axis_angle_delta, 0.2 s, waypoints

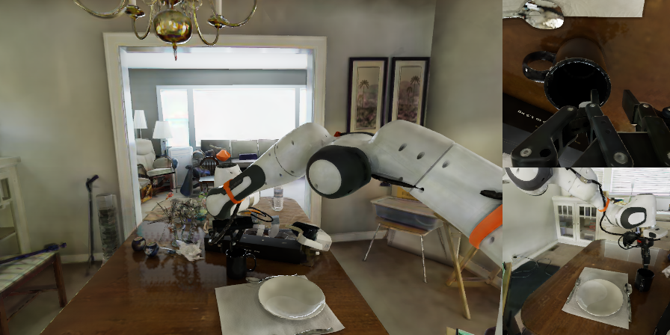R 794 -155 119, 15 -13 -98, 63 77 0, 33. Camera 138 536 611, 60 -78 -18, -79 -61 -1

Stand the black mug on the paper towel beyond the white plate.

position: 0.3 -0.1 -4.3; rotation: 0.32 -0.84 0.43 0.5; gripper: 3.4
